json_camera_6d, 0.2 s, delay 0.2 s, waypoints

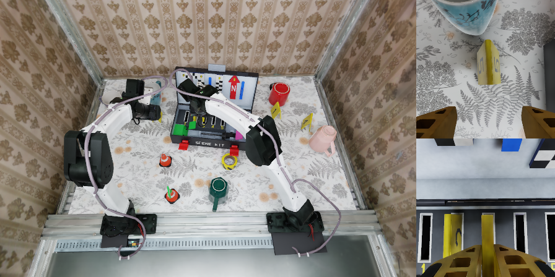R -19 -121 994, 6 -2 100, 99 10 -6, 7. L -248 -108 977, 6 -3 100, 100 8 -6, 50. Camera 901, -1 -51 -86
{"right": {"position": [-0.019, -0.121, 0.994], "rotation": [0.098, -0.995, -0.023, 0.993, 0.099, -0.063], "gripper": 0.007}, "left": {"position": [-0.248, -0.108, 0.977], "rotation": [0.074, -0.997, -0.031, 0.995, 0.076, -0.060], "gripper": 0.050}}

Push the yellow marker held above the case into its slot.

{"right": {"position": [-0.017, -0.119, 0.999], "rotation": [0.097, -0.995, -0.034, 0.993, 0.099, -0.057], "gripper": 0.000}, "left": {"position": [-0.248, -0.108, 0.977], "rotation": [0.068, -0.997, -0.025, 0.996, 0.070, -0.062], "gripper": 0.049}}
